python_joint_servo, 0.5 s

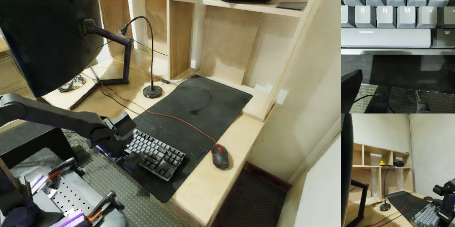R joints -17 97 50 -29 -5 -20, 314 -78 32, 27 2 -96, 7 -100 0, 86. Camera 81 -471 628, 61 45 -65, 59 -81 0
arm.servo_j([-0.292, 1.690, 0.880, -0.505, -0.093, -0.349])
arm.gripper.move(0.086)

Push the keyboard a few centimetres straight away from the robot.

arm.servo_j([-0.286, 1.759, 0.915, -0.482, -0.097, -0.340])
